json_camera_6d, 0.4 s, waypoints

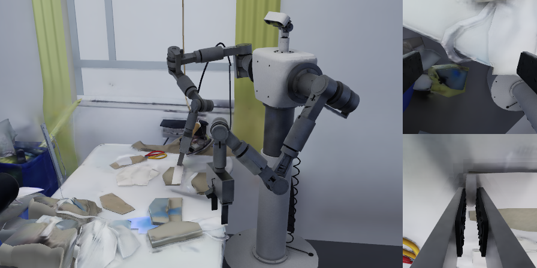R -109 145 2058, -26 91 33, -3 34 -94, 8. L 66 292 1486, 1 94 34, -31 -32 89, 94. Camera 872, 0 -94 -34
{"right": {"position": [-0.109, 0.145, 2.058], "rotation": [0.965, 0.256, 0.064, -0.027, 0.339, -0.940], "gripper": 0.008}, "left": {"position": [0.066, 0.292, 1.486], "rotation": [-0.950, 0.115, -0.292, -0.313, -0.319, 0.895], "gripper": 0.094}}

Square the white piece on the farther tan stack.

{"right": {"position": [-0.109, 0.145, 2.057], "rotation": [0.965, 0.256, 0.064, -0.027, 0.338, -0.941], "gripper": 0.032}, "left": {"position": [0.067, 0.294, 1.487], "rotation": [-0.950, 0.117, -0.291, -0.313, -0.319, 0.895], "gripper": 0.094}}
